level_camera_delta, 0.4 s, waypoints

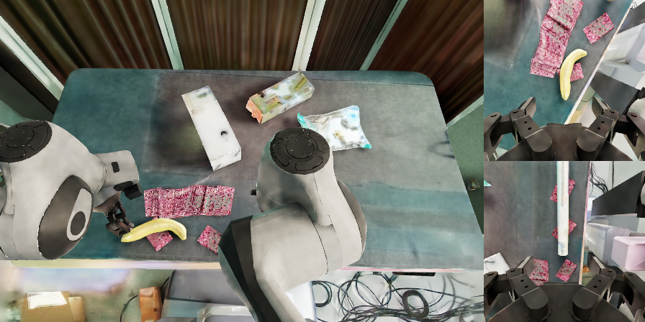R 66 618 146, 0 100 0, 1 0 -100, 85. L -276 632 168, 0 100 0, 41 0 -91, 85. Camera 856, 0 91 41, 100 0 0

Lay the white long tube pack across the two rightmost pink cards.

done
